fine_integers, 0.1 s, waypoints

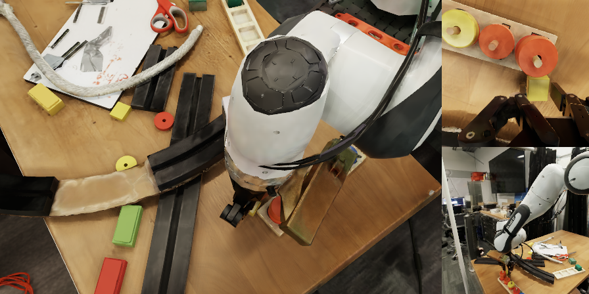R 607 99 18, 0 -1 -100, 98 19 0, 35. Camera 778 199 596, -33 -31 -89, -70 71 1
60673,9875,1811,19933,24278,-98,3528

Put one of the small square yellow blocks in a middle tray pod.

60532,9866,1937,19939,24296,-50,3
